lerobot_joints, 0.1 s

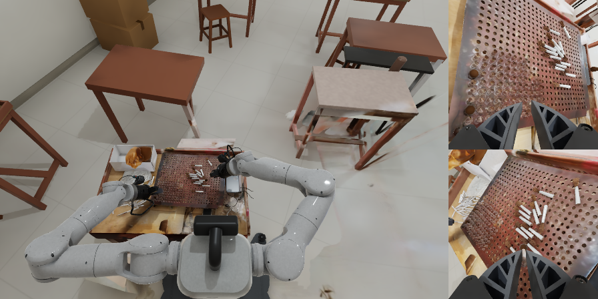R joints 10 -51 -27 -101 133 30 -11, 430 32 176, 17 62 -77, 54 -71 -46, 6. L joints 57 9 -29 -112 -120 34 -7, 358 293 137, 39 -54 -75, -3 -82 58, 21. Camera -129 -11 1255, 56 -1 -83, 1 -100 2
{"right_j1.pos": 9.9, "right_j2.pos": -51.5, "right_j3.pos": -26.8, "right_j4.pos": -100.9, "right_j5.pos": 132.8, "right_j6.pos": 29.7, "right_j7.pos": -10.7, "right_grip.pos": 6, "left_j1.pos": 56.7, "left_j2.pos": 9.0, "left_j3.pos": -28.9, "left_j4.pos": -112.3, "left_j5.pos": -119.7, "left_j6.pos": 34.4, "left_j7.pos": -7.4, "left_grip.pos": 23}

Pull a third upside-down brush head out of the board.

{"right_j1.pos": 12.6, "right_j2.pos": -57.3, "right_j3.pos": -27.7, "right_j4.pos": -97.4, "right_j5.pos": 137.7, "right_j6.pos": 34.6, "right_j7.pos": -18.6, "right_grip.pos": 0, "left_j1.pos": 56.7, "left_j2.pos": 11.4, "left_j3.pos": -29.1, "left_j4.pos": -116.5, "left_j5.pos": -116.8, "left_j6.pos": 32.8, "left_j7.pos": 0.2, "left_grip.pos": 13}
